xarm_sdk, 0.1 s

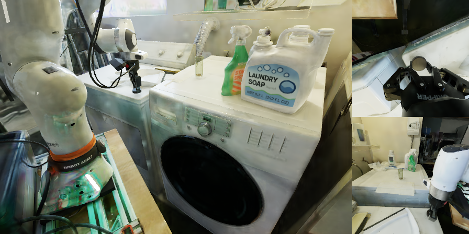R 323 410 34, -2 -1 -100, 1 100 -1, 50. Camera 86 -484 429, 39 73 -56, 86 -51 -7
arm.set_servo_cartesian([322.8, 410.0, 34.3, -179.3, -1.3, 179.6])
arm.set_gripper_position(486)

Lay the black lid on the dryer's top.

arm.set_servo_cartesian([325.4, 415.2, 23.2, -180.0, 0.2, 179.0])
arm.set_gripper_position(105)
